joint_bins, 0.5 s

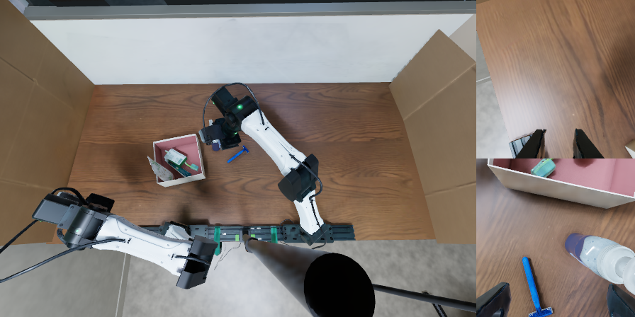R joints 39 128 129 -77 -19 -72, 343 97 194, -2 39 -92, 92 36 13, 57. L joints 69 54 65 -66 0 0, 79 470 267, 19 53 -83, 94 -33 0, 19. Camera 28 31 907, 32 0 -95, -1 -100 0

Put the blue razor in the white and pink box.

119 146 117 118 132 80 155 128 128 128 128 128 128 53
